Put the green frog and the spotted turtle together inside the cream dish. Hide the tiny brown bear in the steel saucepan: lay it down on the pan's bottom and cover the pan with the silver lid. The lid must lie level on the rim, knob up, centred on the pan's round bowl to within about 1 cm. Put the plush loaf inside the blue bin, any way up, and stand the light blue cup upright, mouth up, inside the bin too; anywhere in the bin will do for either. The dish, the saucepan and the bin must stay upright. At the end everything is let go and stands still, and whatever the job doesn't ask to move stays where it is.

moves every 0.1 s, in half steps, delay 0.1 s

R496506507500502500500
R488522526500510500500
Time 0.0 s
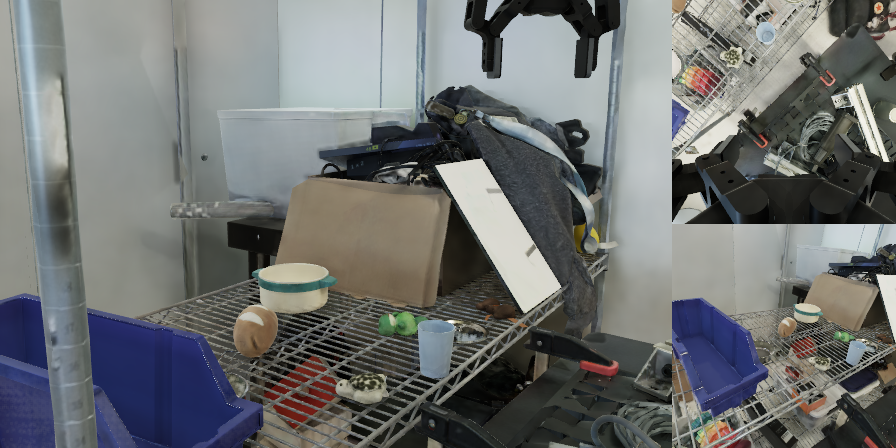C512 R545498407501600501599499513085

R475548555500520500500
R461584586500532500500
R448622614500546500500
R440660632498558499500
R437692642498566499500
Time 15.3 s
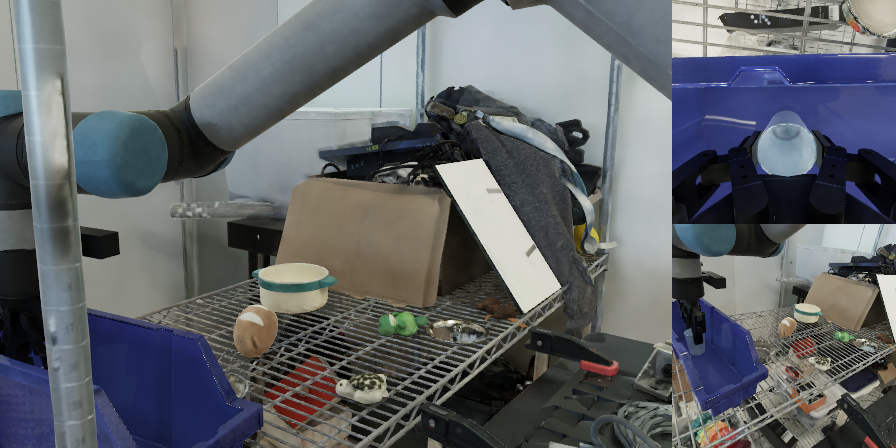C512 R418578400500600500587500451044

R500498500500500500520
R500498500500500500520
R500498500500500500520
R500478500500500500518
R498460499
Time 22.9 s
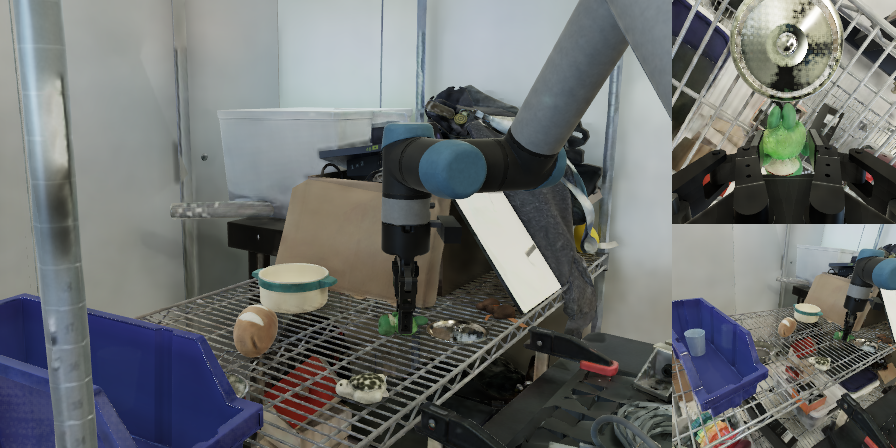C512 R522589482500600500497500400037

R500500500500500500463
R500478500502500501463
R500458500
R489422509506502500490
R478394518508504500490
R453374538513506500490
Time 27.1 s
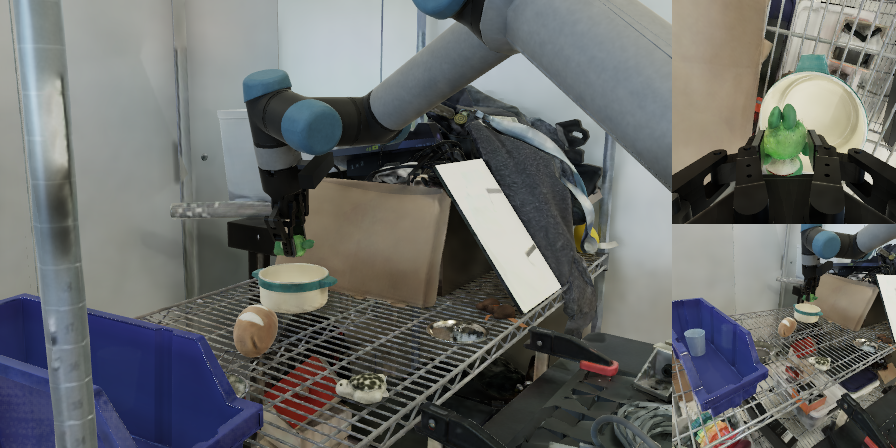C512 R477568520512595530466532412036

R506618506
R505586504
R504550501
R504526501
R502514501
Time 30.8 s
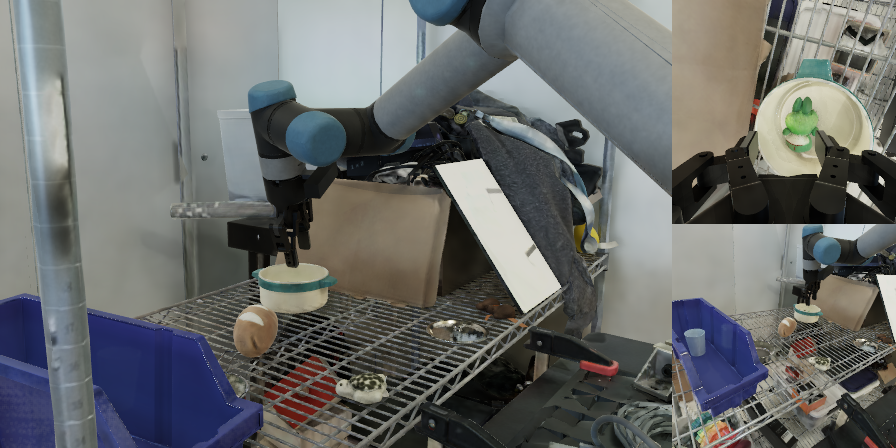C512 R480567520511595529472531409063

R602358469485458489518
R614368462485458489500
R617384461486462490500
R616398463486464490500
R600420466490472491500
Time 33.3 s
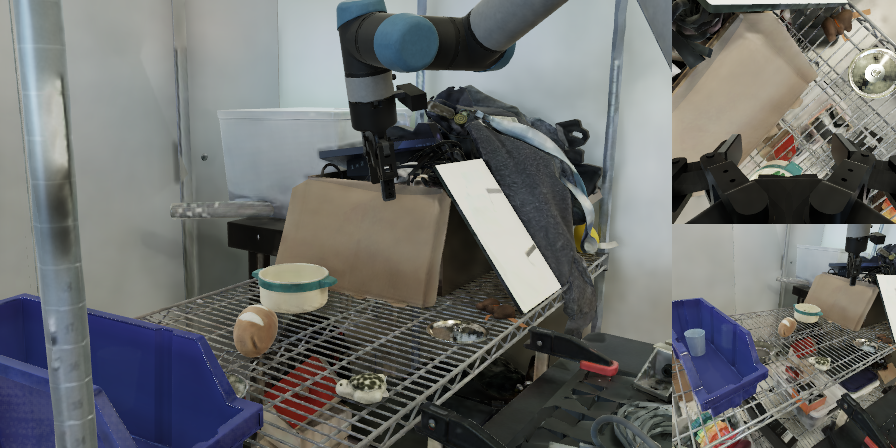C512 R517542511515596522520519404080

R662546456491440474500
R663546448489440474500
R656544441489442474500
R644540440489446476500
R627534441490452478500
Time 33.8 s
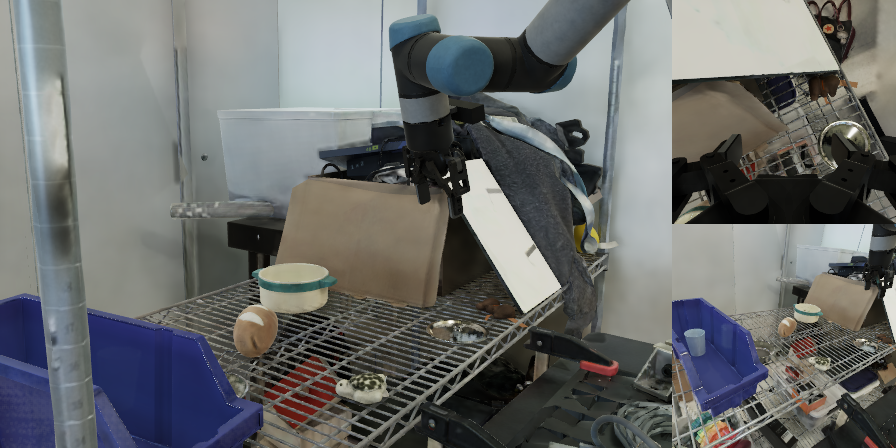C512 R541549504521595522550509414080

R604528448491460481500
R577520461494470486500
R550512474497480491500
R527506485497488495500
R514504494499494498500
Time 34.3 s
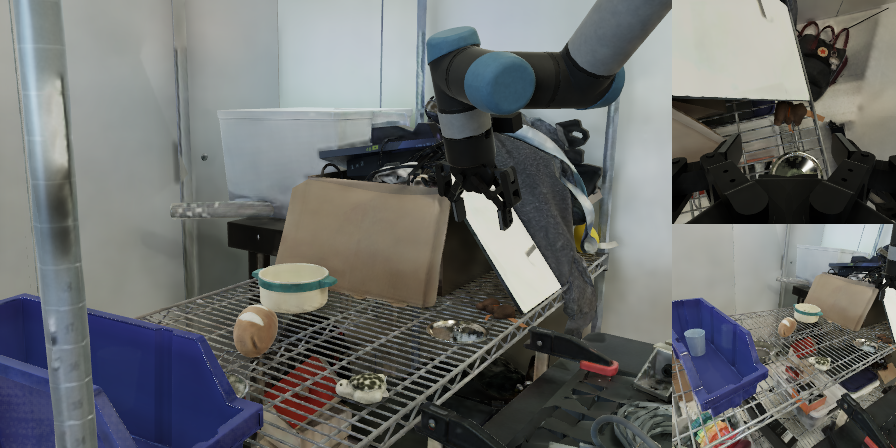C512 R556553497525594523566501425080

R507502498
hold
hold
hold
hold
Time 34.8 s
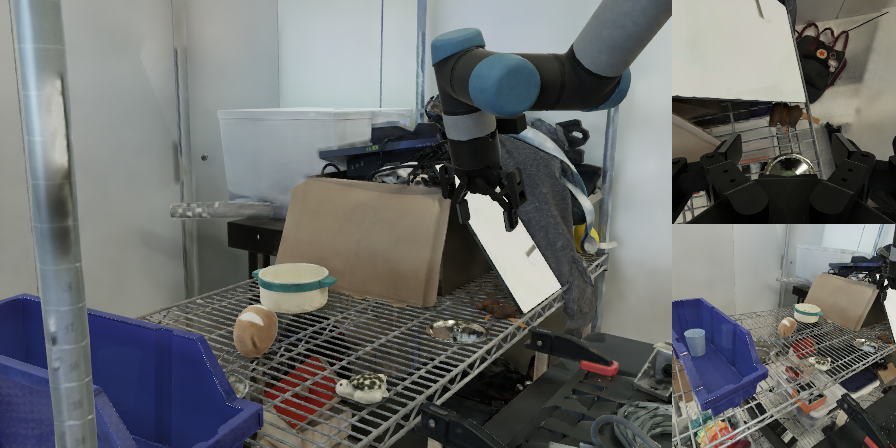C512 R557553496525594523568500426080

R504520507
R512574522502500499500
R526646537503500497500
R540708541
R548736536504500495500
R543712524
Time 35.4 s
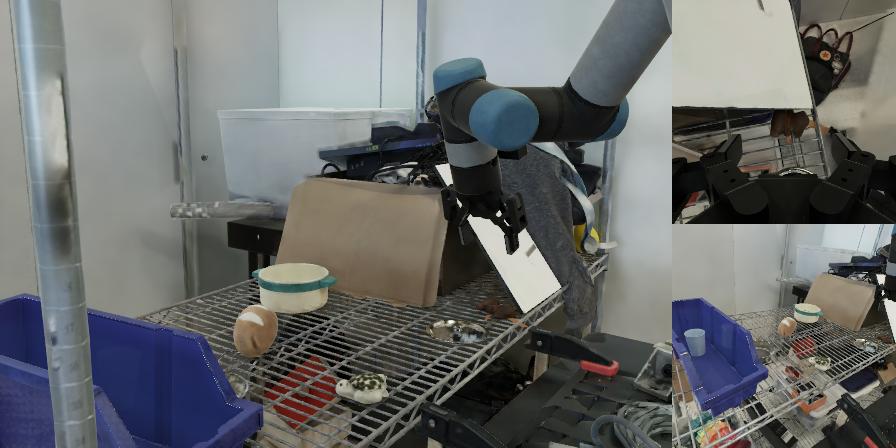C512 R560567500526593524568500426080

R532654510
R520598502
R511554499
R505530497
R503518497
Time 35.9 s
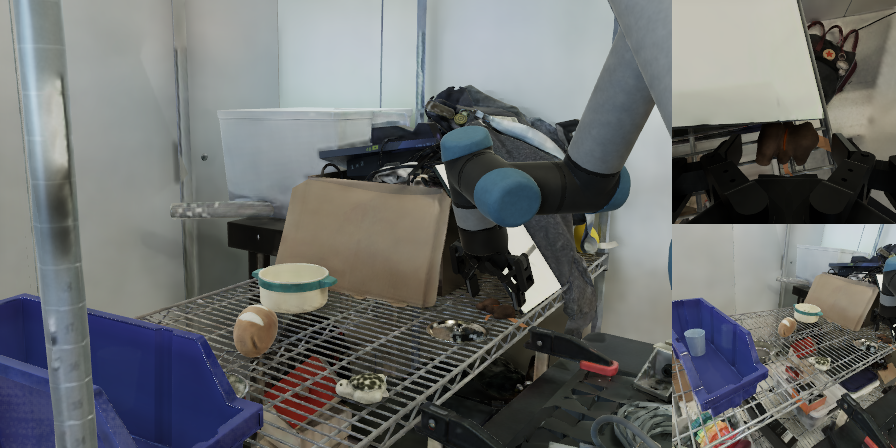C512 R564588503527593526568501426080

R501510498
R501504498
hold
hold
hold
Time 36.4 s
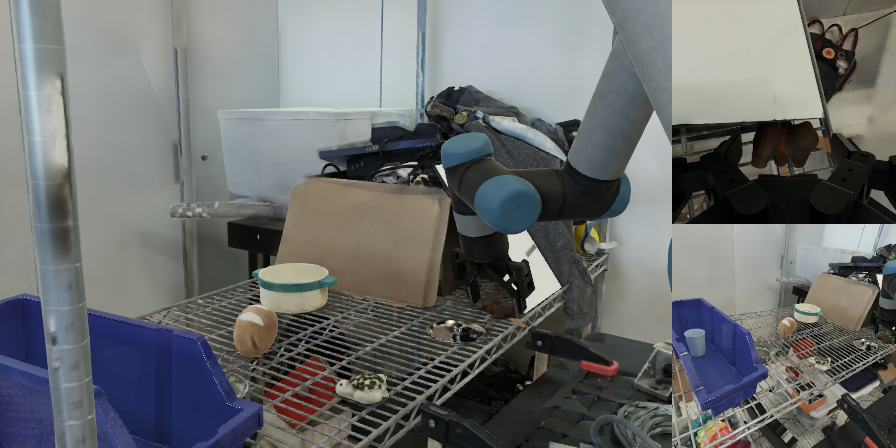C512 R564590502527593525568500426080

hold
R499496502
R499496502
R499496502
R499496502
R499496502
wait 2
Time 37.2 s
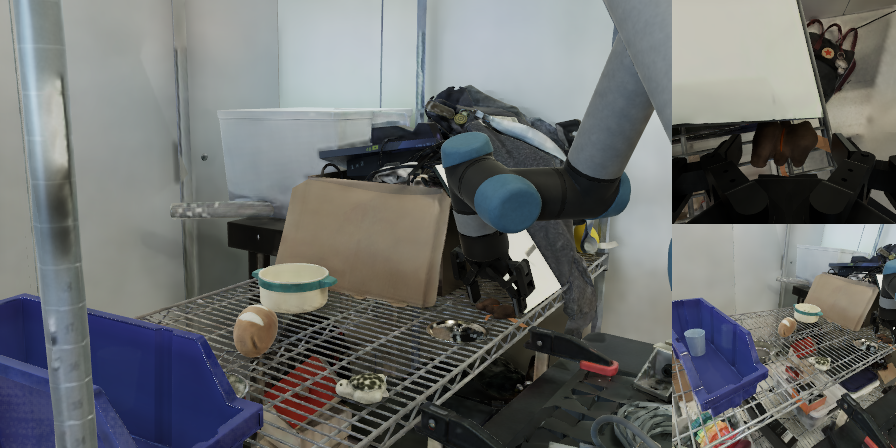C512 R564590502528593525568500426080

hold
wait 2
R500502500500500500460
R500504500500500500460
R500504500500500500460
R500504500
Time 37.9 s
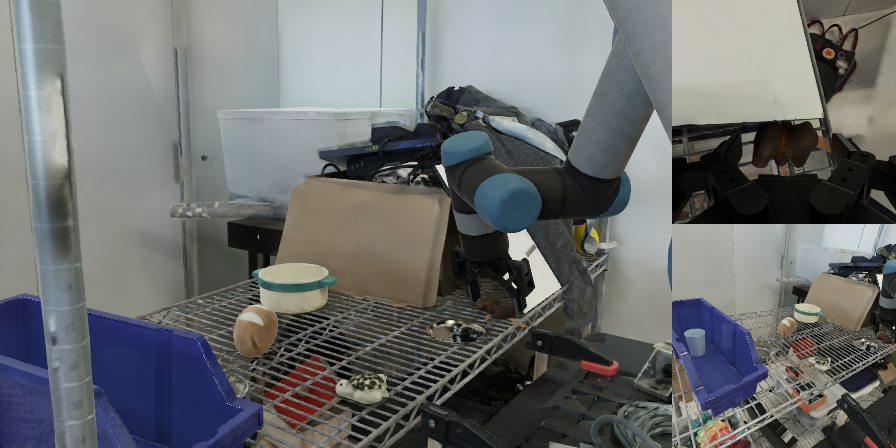C512 R564589502527593525568500426070

R500504500500500500460
R501504498500500500460
R501504498498500499460
R501504498498500499460
R493494489498500499460
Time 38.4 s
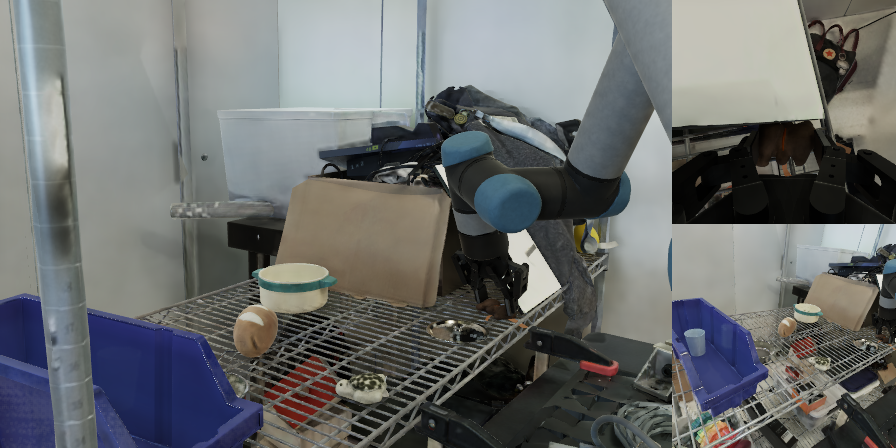C512 R564589503527593526568500426047

R485482481
R470458468500496500490
R459434456500492500490
R450406451500478500490
R443382449500466500490
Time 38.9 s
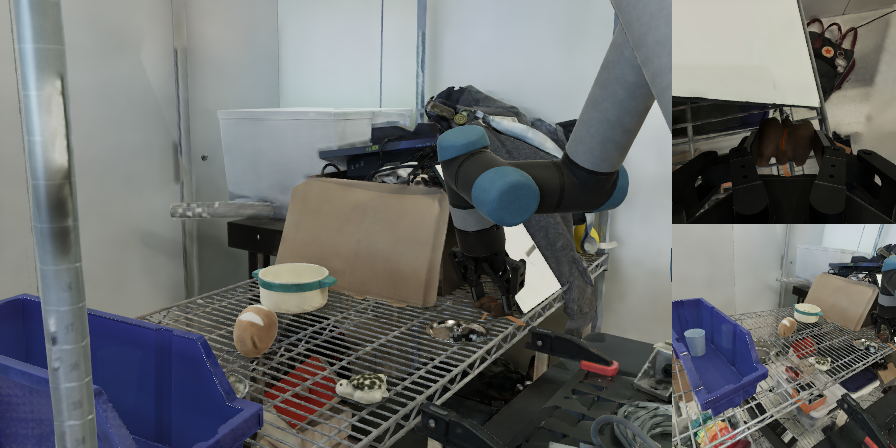C512 R561585499527593525569500428047

R432368443500456500490
R423362439502448501490
R414366432502446501490
R407372427502446501490
R407386427502450501490
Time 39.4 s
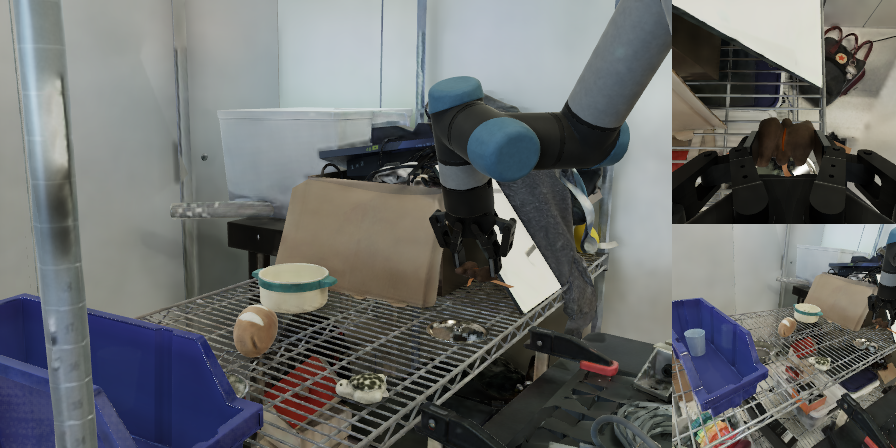C512 R550566490520593531584500446048

R409396430500456500490
R423416439500464500490
R434432448500470500490
R455454463500480500490
R472470477500488500490
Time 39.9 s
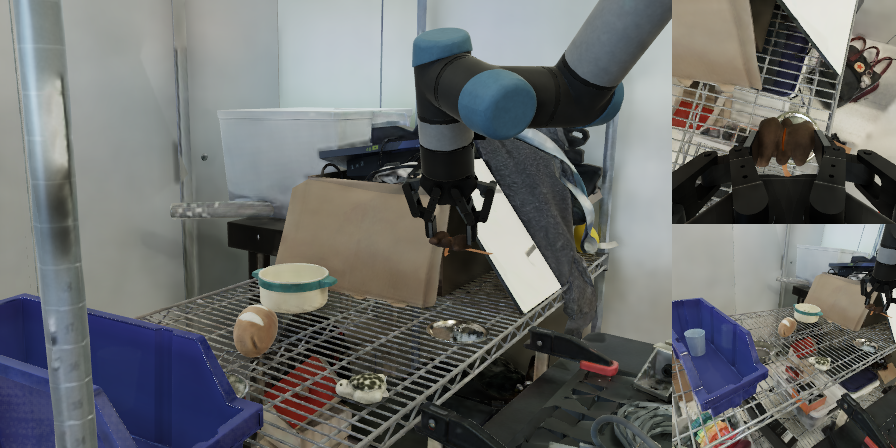C512 R539554482514593534593500463048

R484482485500494500490
R492488491
R495492494
R497494497
R499494498
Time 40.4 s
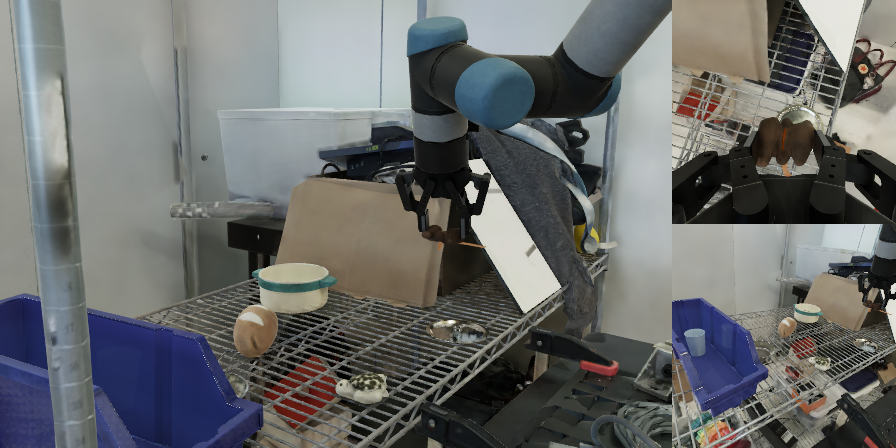C512 R536551480513593535594500466048

R499496498
hold
hold
hold
hold
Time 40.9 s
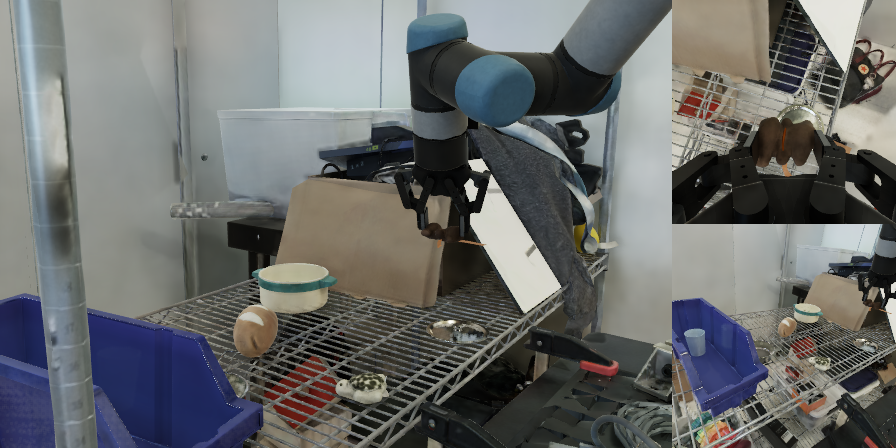C512 R536551479512593535594500467048

hold
R494504500500496500490
R475510494498486499490
R444520485496470499490
R408532472494452498490
R371544456492432500490
R339554438492414500490
R312562419492398500490
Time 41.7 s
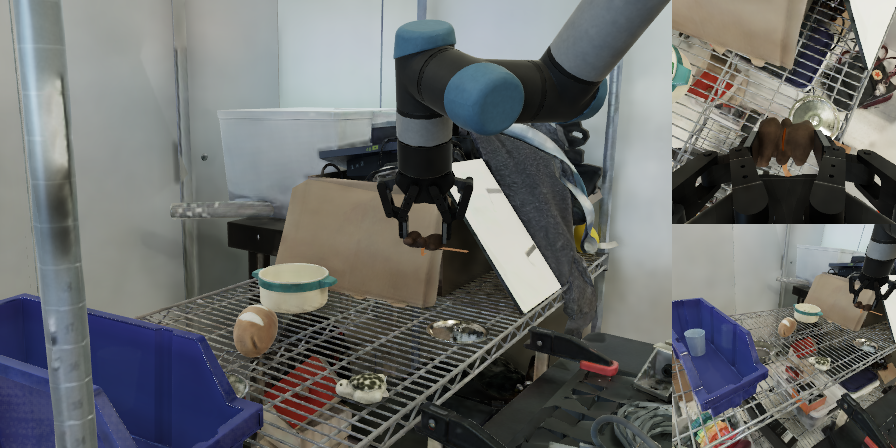C512 R526554476506594534599499484047

R291568398492386500490
R278574377494376500490
R328558399496402501490
R327560384497398503490
R329560370499396504490
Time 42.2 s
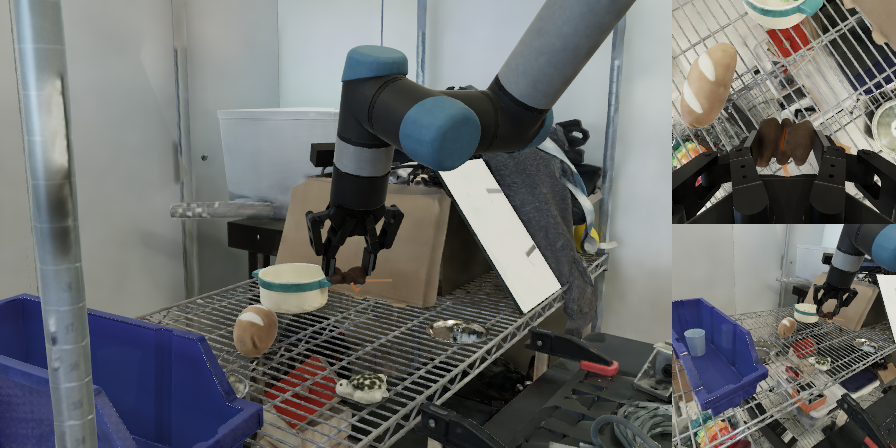C512 R497563461488595529592499540047

R320564350501386504490
R319566333502382507490
R329564328504384507490
R347558331506392508490
R370552345506404508490
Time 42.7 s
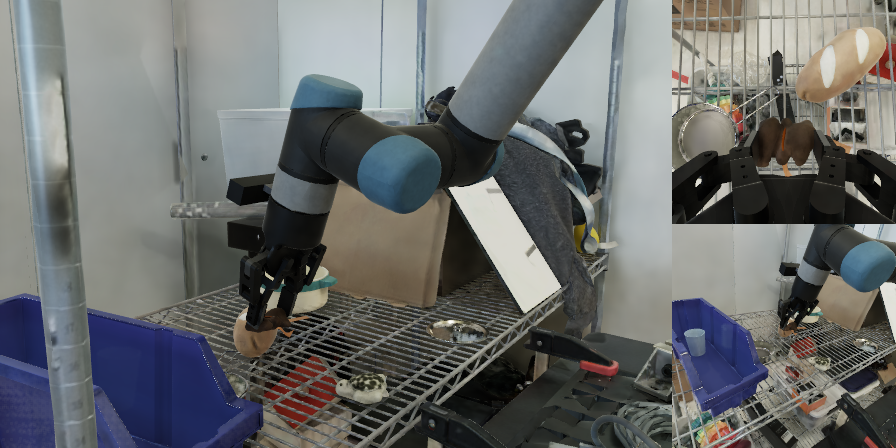C512 R471572439472594517555501583047

R398542370506422508490
R428532402504442507490
R452520437503462505490
R473514465501478502490
R484508483501490502490
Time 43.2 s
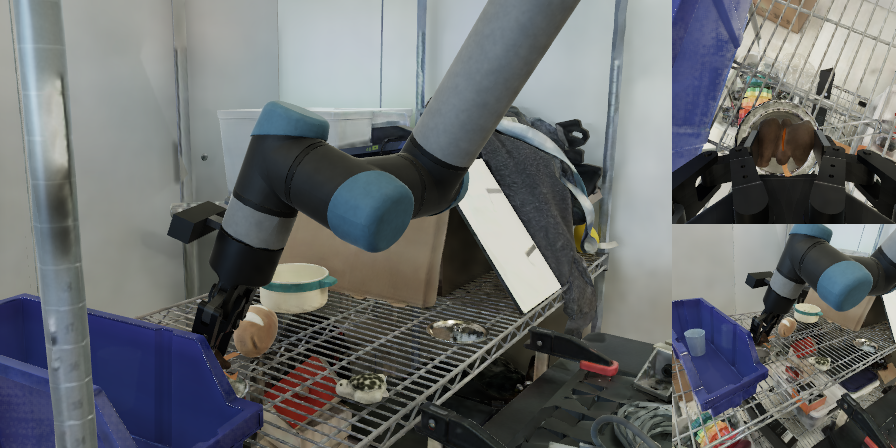C512 R457578421464593507520500598047

R492506493
R494504498
R498504499
hold
hold
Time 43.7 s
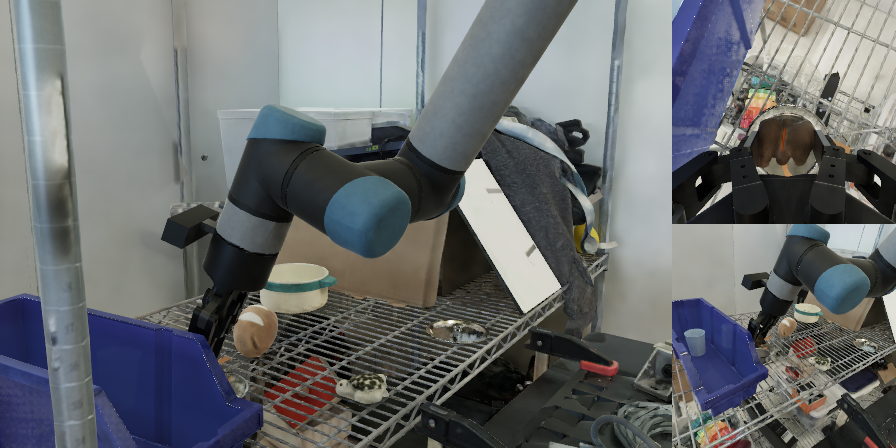C512 R456578419463593506517500599047

hold
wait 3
R502510501
R502530499
R504540499
R504534499
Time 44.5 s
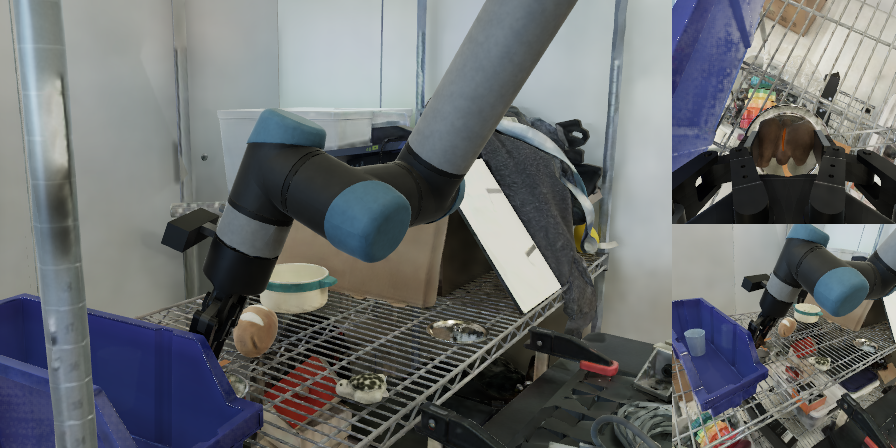C512 R455580419463593506517500599047

R504526499
R502514501
R502508501
R502504501
hold
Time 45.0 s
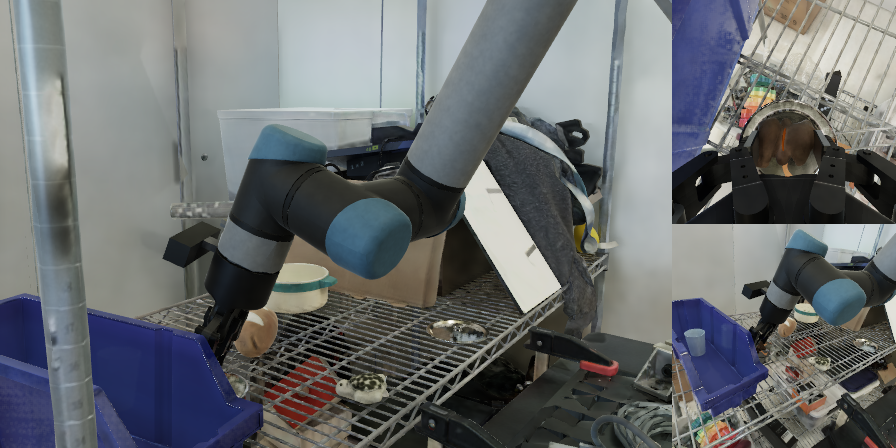C512 R456583419463593506517500599047

hold
hold
R500500500501500498514
R500498500500500500514
R500498500500500500514
R500498500500500500514
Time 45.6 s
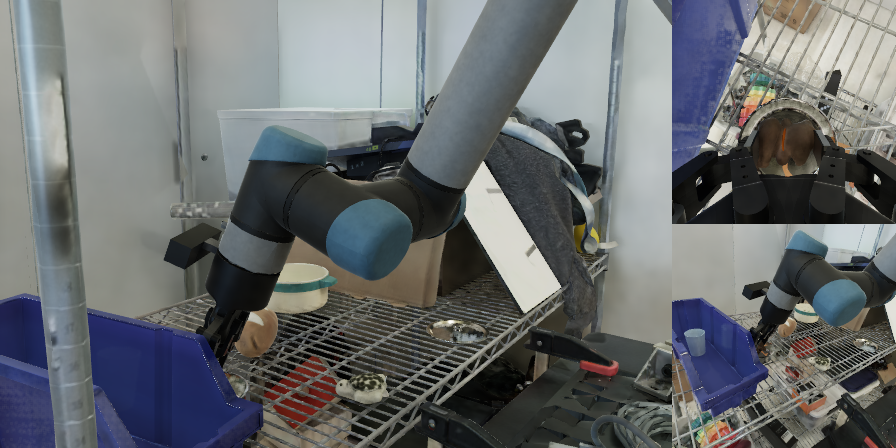C512 R456584419463593506517500599047

R500498500500500500514
hold
R500478500
R499456502
R506418502499498498500
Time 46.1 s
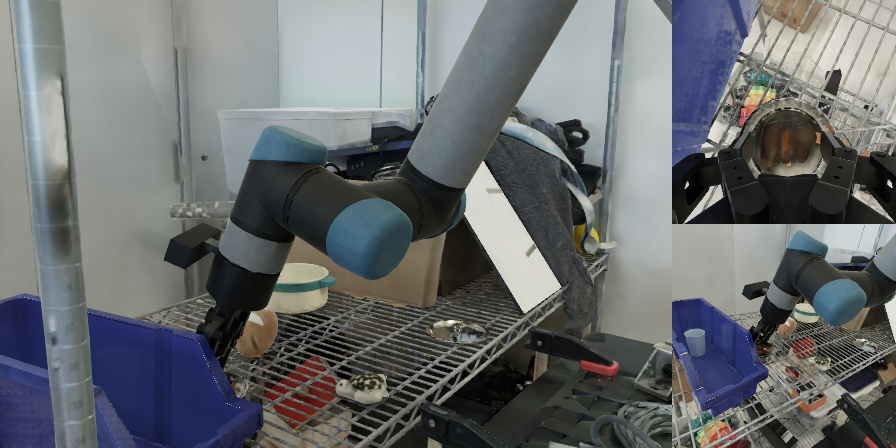C512 R456583419463593506517500599061

R511388504500498494500
R537374509499496489521
R562370515498494485521
R574388517498494485521
R581406516498494485521
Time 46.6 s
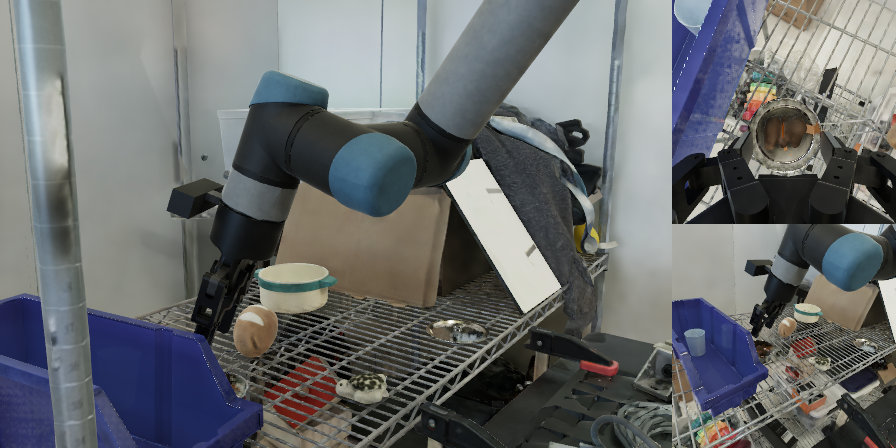C512 R460569420467594505515500599066

R561436513499496489511
R541460509500498494500
R524478505
R512488502
R506494502
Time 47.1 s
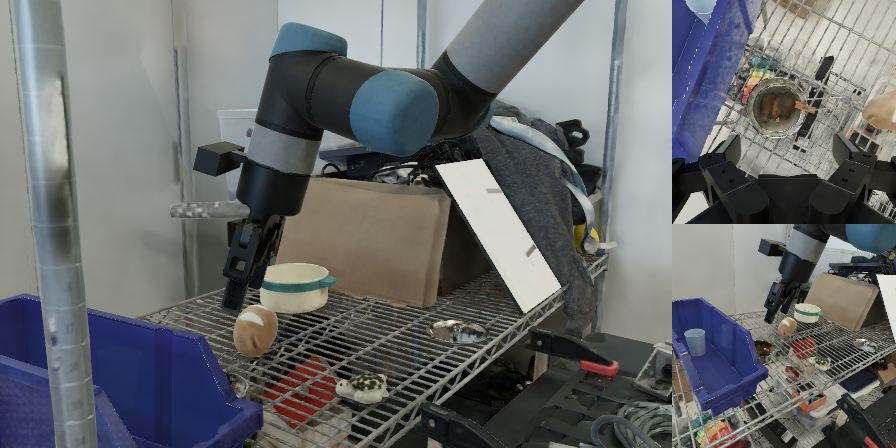C512 R468559421472596504513500599082

R504496501
hold
hold
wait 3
R543534515501496490500
R642598542500488466500
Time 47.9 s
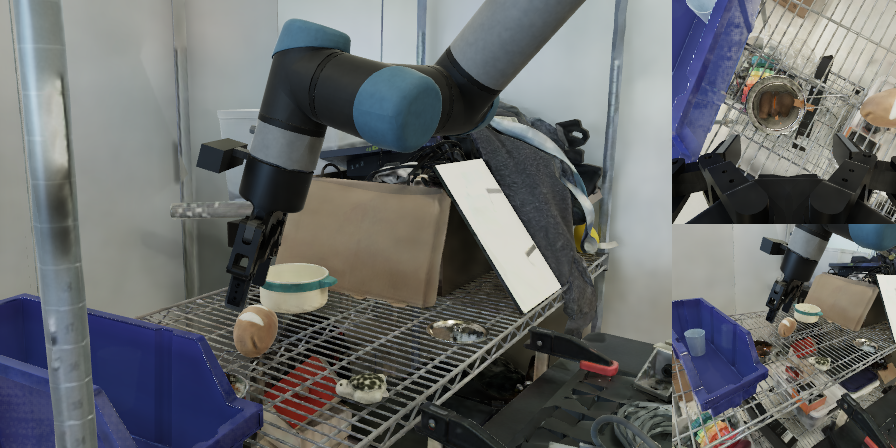C512 R469559421472596504513500599082

R741654553496480444500
R722642545497482449500
R671608530495486461500
R650588515494488467500
R601558506494492477500
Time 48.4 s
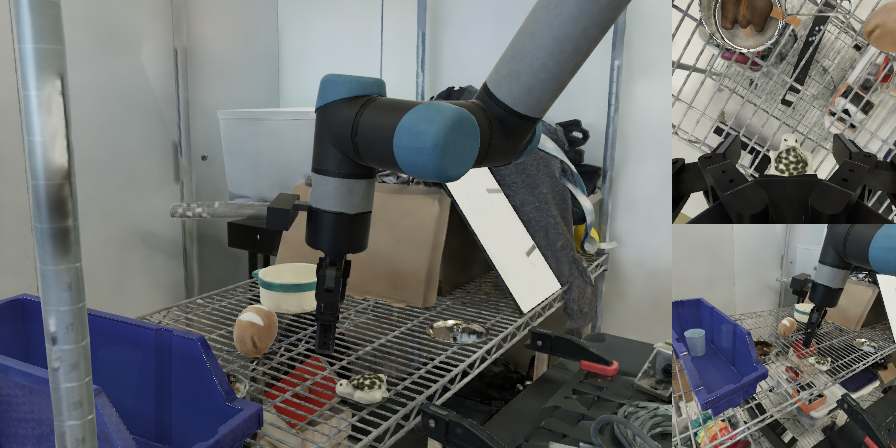C512 R496576428493600502505498600082

R568540502495494484500
R542526500497496491500
R521516498
R511510497
R505508497
